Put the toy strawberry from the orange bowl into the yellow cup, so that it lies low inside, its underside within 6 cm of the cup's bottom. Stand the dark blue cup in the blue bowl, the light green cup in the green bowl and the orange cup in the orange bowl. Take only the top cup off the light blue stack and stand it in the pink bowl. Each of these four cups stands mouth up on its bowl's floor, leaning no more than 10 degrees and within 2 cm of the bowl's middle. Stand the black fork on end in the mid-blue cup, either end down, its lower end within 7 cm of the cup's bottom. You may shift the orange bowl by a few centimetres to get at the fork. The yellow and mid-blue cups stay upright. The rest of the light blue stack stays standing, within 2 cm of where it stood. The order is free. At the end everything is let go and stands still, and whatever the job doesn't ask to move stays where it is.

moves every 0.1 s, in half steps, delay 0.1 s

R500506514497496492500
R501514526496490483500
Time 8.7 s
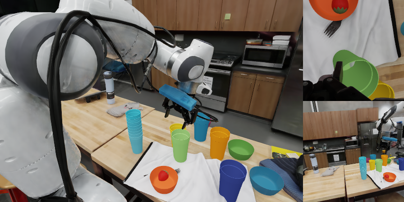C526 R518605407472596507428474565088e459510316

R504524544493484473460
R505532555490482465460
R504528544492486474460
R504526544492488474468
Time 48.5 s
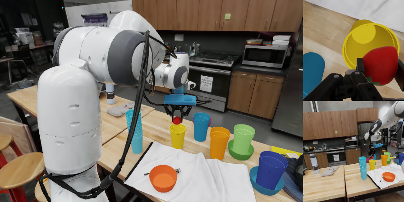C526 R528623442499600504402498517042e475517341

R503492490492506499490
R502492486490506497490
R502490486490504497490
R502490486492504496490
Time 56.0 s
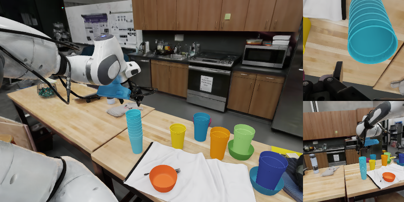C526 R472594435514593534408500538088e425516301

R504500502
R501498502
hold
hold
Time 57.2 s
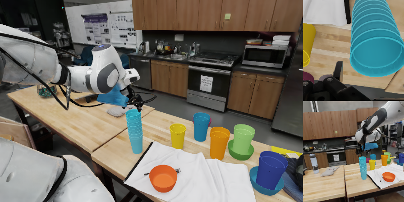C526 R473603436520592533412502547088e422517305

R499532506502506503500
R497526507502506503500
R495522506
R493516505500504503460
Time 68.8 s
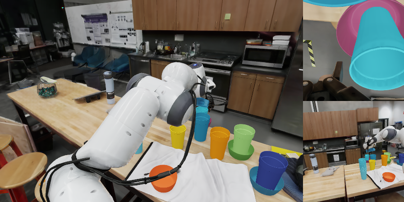C526 R575638492526592529418505558088e503557370

hold
hold
R499466498
R498432497
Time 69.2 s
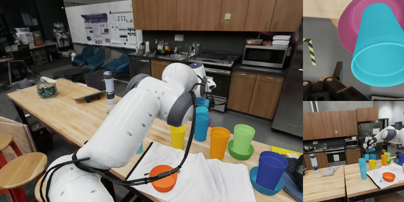C526 R576637493526592529419505558088e503557371

R495398482495498503500
R487378465492498506500
R478400435487498509500
R472434412485496513500
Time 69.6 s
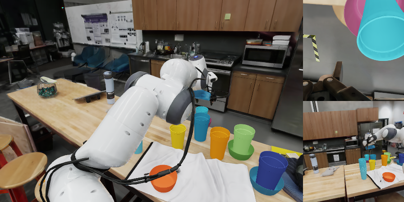C526 R578625493528591529420506559088e502554369

R468470393483496514500
R464492379483494517500
R457500373480494517460
R454498371480494517460
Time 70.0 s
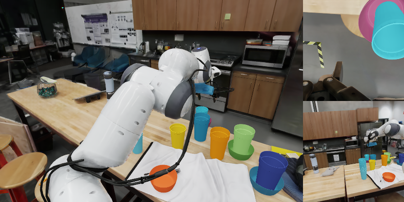C526 R578619482526594523420507560086e501546364

R449492372480494517460
R446490371480494517468
R445490370482494515477e455418436
R446490371482494515487e452422438
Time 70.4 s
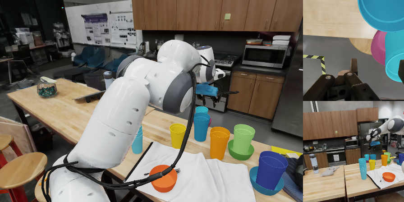C526 R577618468521596516420508560050e500539357

R448490370482494515500
R450490369482494515500
R451490368482494515500
R452492370483494514500
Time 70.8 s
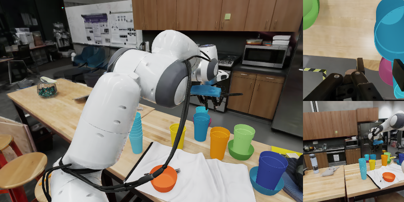C526 R575617454517598508420509559041e496532352

R454494400486494512500
R453494406488494511500
R452494414489494512500
R453494416489496512500
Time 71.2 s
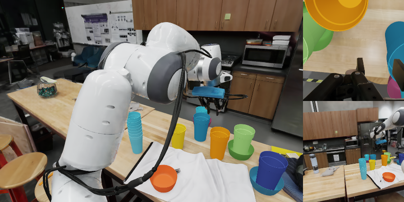C526 R573616443514599502420510559041e493527347

R458494429491496511500
R461494437492494510500
R460496443494494512500
R461496444495494511500
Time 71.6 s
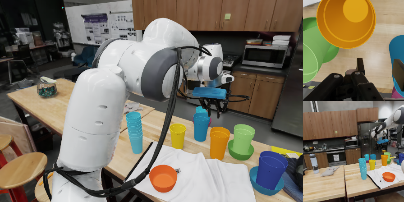C526 R572616436512599498420511559041e491525345

R463496448495494511500
R463496450494494509500
R462496453494494509500
R462496453495496511500
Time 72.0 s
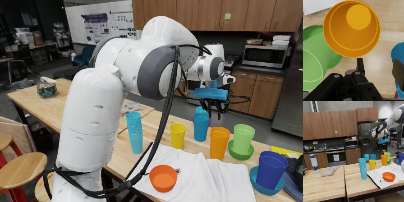C526 R572616432511599497420511559041e490524343

R463496455497496510500
R465496461497494510500
R466496465499494508500
R465496471499494508500
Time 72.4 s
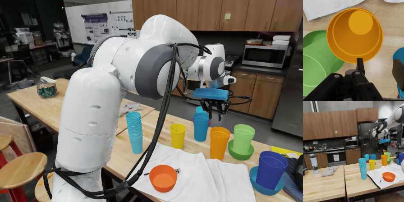C526 R571616429511599495420511559041e489523343

R464498474499494508500
R466498475499494508500
R466498475499494508500
R472496478499496506500
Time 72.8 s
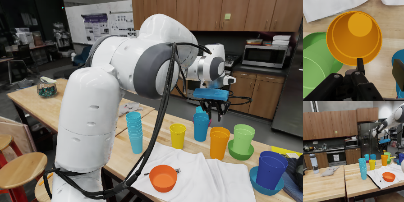C526 R570616428509599495419511558041e488523342

R479496483
R487498492
R493502497
R500504503
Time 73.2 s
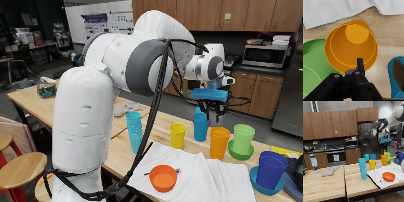C526 R567615425508600495418509557041e486521340

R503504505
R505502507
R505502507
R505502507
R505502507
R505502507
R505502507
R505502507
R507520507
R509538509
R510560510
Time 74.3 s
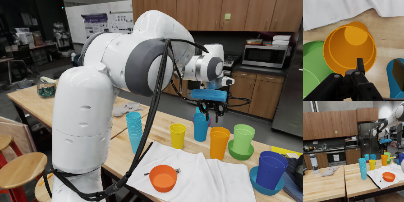C526 R566616425507600494418509556041e486521340

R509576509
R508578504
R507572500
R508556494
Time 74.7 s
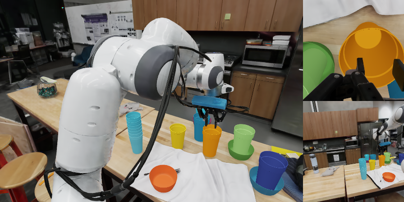C526 R567625427505600496417506556041e490523342

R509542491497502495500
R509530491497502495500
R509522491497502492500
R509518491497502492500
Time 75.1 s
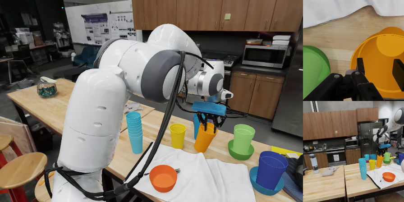C526 R567632428504600496417505556041e492525343

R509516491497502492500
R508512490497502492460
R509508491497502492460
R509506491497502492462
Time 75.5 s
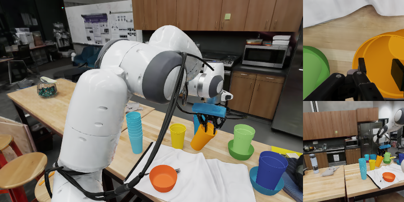C526 R567633428504600496417505556033e493525343

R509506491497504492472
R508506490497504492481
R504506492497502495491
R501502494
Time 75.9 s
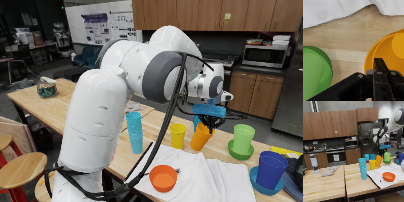C526 R568634427506600496418507557000e493525343

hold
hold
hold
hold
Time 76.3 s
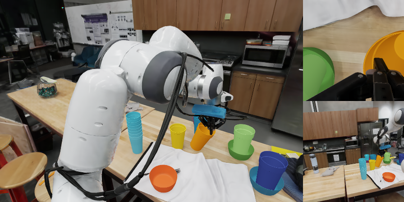C526 R568634427506600495418508557000e493525343

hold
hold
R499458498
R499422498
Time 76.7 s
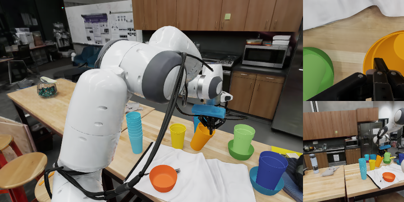C526 R568634427507600495418508557000e492525343

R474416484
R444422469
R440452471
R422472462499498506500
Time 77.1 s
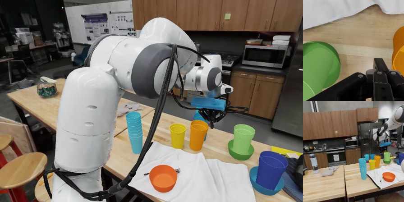C526 R567624426510599495419511557000e487522341

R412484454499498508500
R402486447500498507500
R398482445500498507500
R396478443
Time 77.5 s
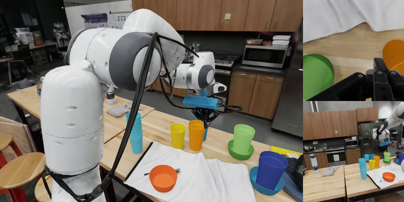C526 R557621420509599494419511558000e478517337

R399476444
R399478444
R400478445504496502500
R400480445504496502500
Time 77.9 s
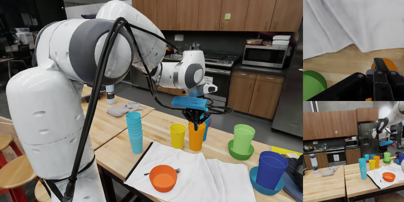C526 R544618413508599493419511558000e466512331

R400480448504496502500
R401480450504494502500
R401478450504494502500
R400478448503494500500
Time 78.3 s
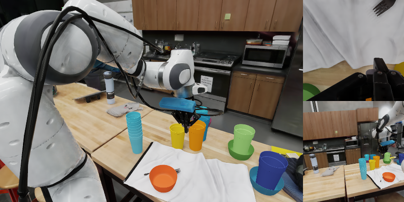C526 R532615406508599493420511558000e452511324

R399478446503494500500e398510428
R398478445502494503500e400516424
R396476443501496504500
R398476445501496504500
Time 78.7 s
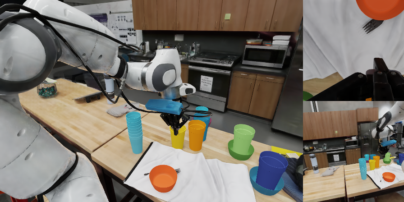C526 R519612399510599494419512558000e439511316

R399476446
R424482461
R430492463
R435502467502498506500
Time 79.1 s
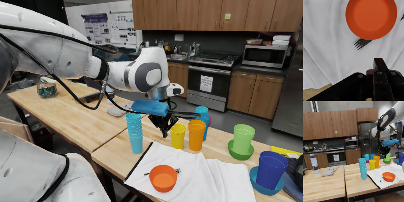C526 R508610393510599494419512557000e428515306

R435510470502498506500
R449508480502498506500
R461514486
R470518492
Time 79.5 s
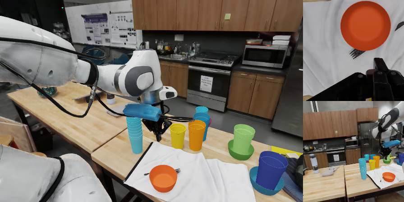C526 R502611388510599494419512557000e422518301

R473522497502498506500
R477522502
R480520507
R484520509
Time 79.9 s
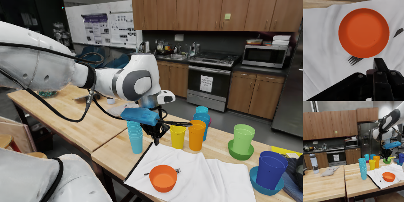C526 R500614386509599493419511557000e421518299

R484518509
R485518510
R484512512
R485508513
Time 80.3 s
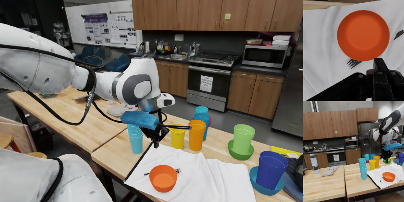C526 R499617386509599494419511557000e421518299

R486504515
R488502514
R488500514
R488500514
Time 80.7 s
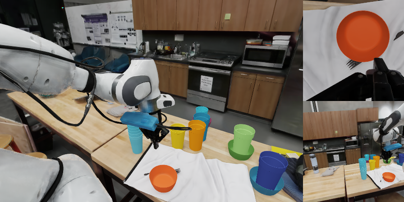C526 R499617386509599494419511557000e421518299

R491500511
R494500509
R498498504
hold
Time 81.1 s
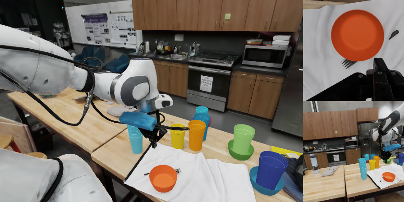C526 R497618387508600495418509557000e421518299

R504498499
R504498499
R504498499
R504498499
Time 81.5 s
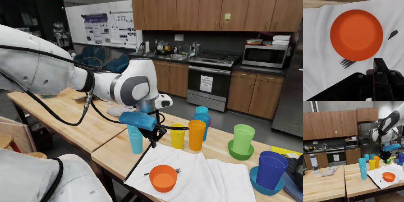C526 R497618387508600495418509556000e421518299

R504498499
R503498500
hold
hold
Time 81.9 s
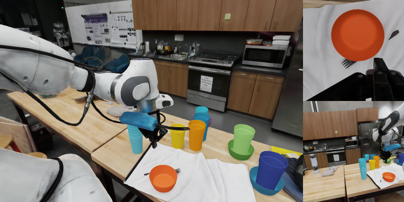C526 R498617387508600495418509556000e421518300

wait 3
R518494512
R536490524500502503500
R556486539
R571488548499504506500
R582492555499504506540
R589494557497502507540
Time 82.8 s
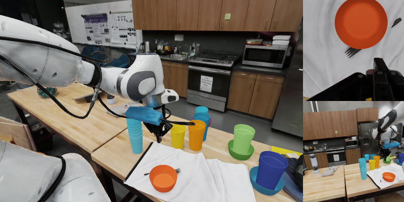C526 R504614392508600498419507558002e424516305

R592494558496502505538
R592494558496502505529
R592494558496502505520
R592494558498502504511
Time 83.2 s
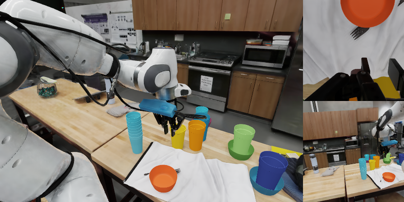C526 R515611400505600499420505560035e435512314

R594494557
R592494555496502505500
R592494555496504505500
R591496553495504506500
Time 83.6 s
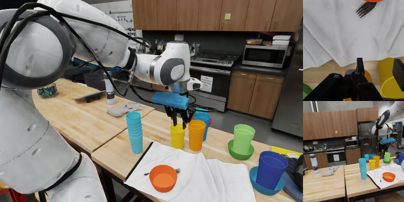C526 R527608408504600501420503560042e446510321

R569502535493504505500
R561502531492504506500
R554502525492504506500
R553500524491506504500
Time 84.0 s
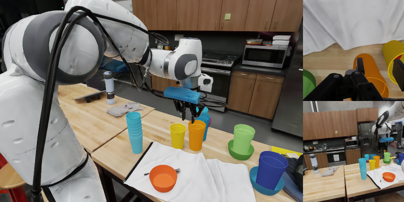C526 R537606415502600503421500561042e457511327

R542504514492506503500
R540508511491506501500
R535510507491506501500
R531508505490506502500
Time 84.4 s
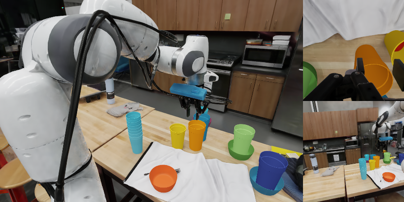C526 R542605419501600504421499561042e463512329

R529508504490506502500
R528508502490506502500
R527510500491506501500
R526512502491506501500
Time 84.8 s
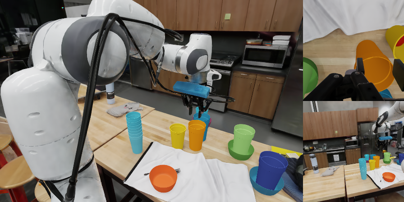C526 R545604421500600504421498561042e466512331

R524512500491506501500
R519514496488506501500
R514514492488506501500
R512514489490504500500
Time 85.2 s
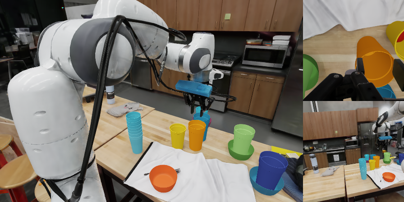C526 R547603423500600505421497562042e468513332

R509514489490504500500
R508514487490504500500
R508516487490504500500
R506514491493504500500
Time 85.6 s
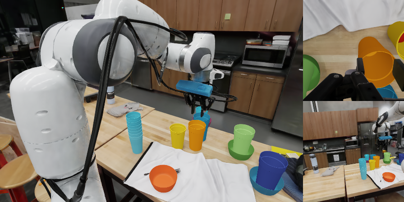C526 R548604422500600503421498562042e469513332

R503510498496504501500
R501506502
hold
R497498502
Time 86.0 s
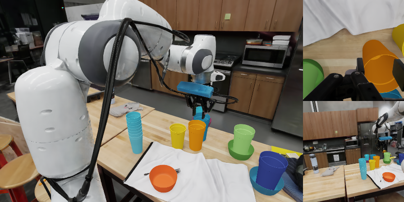C526 R549606421500600500423500563042e471514333

R497496500
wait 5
R507514507
R519528516502502503500
R532546529505504507500
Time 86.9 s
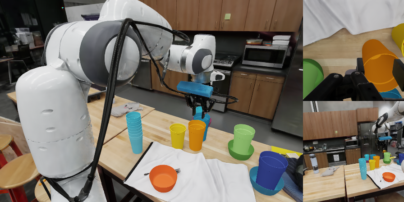C526 R549606422500600500423500564042e472514334

R546560541507508507500
R556572551510508508500
R557576557511510509500
R552582554510508508500
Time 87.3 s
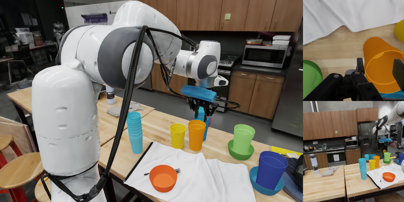C526 R553613424496600501425496566042e478516337

R545584549510508508500
R532580539508506504500
R523574530508504501500
R516560523507502500500
